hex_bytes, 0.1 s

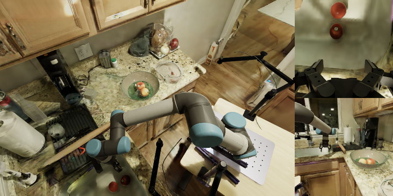R -177 1001 258, 24 97 2, -58 13 81, 84. Camera 1017, 0 81 59, 100 0 0

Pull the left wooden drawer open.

7048B97D477383D8052C7
